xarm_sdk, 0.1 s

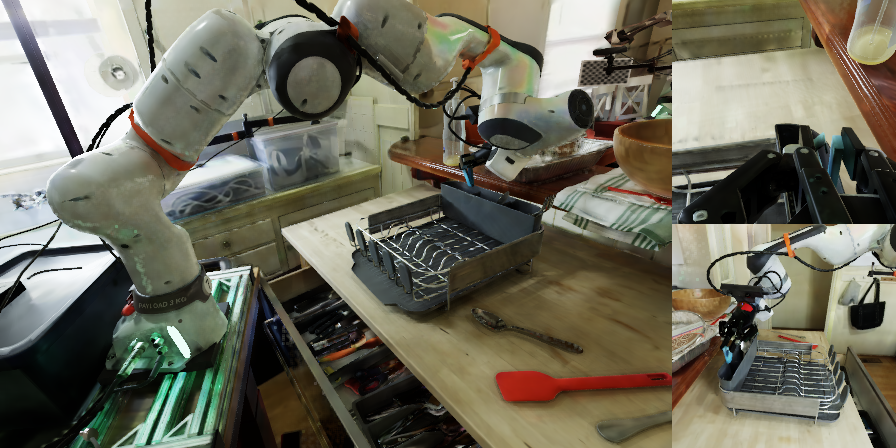R 708 293 220, -14 86 -49, 99 16 -2, 23. Camera 293 -541 503, 4 90 -43, 99 -10 -12
arm.set_servo_cartesian([708.1, 293.3, 219.6, -178.0, -60.9, 97.2])
arm.set_gripper_position(233)

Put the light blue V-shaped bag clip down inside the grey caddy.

arm.set_servo_cartesian([699.9, 297.2, 201.4, -179.5, -59.9, 97.8])
arm.set_gripper_position(2)
